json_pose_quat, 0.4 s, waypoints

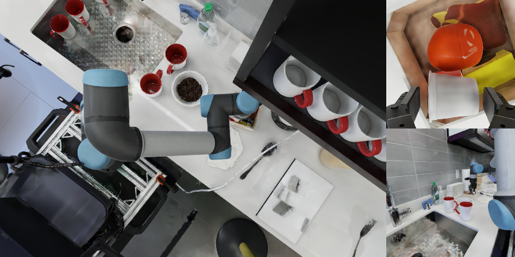R 469 -323 83, 0 0 -100, -6 -100 0, 58. Camera 201 -302 1433, 8 6 -99, 62 -78 0
{"arm": {"position": [0.469, -0.323, 0.083], "rotation": [0.000, -1.000, 0.030, 0.001], "gripper": 0.058}}

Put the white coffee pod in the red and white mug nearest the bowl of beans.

{"arm": {"position": [0.469, -0.322, 0.083], "rotation": [0.001, -0.999, 0.035, 0.001], "gripper": 0.018}}
